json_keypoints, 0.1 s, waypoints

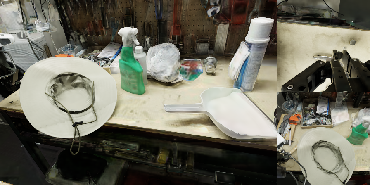R 404 89 81, 0 1 -100, -9 100 1, 14. Camera -21 -613 430, 77 28 -57, 28 -95 -9
{"arm": {"points": [404.4, 88.7, 200.9, 406.0, 72.6, 80.8, 402.8, 106.4, 81.0]}}

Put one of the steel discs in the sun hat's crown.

{"arm": {"points": [399.0, 73.6, 280.8, 399.5, 64.0, 160.7, 397.5, 83.9, 160.8]}}
